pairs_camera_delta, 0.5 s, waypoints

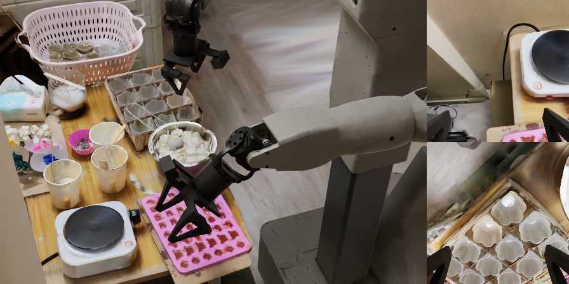R -63 -151 1683, 2 71 70, -42 65 -64, 90. L -86 151 1325, -72 67 19, -29 -54 79, 89. Base. Head -9 58. Camera 1173, 0 -74 -68

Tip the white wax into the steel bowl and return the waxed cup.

done
